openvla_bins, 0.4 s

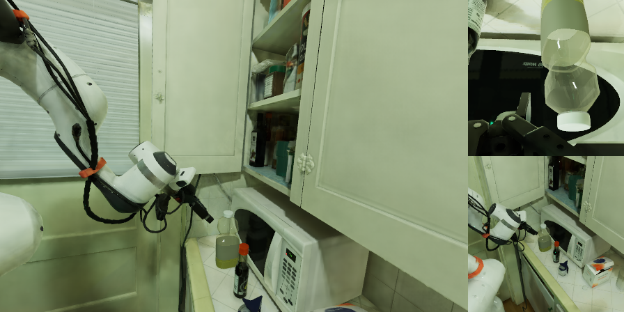R -97 226 681, 57 73 37, -42 -13 90, 88. Camera 525, 7 -99 -12

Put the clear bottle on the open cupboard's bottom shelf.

142 140 138 132 129 121 255
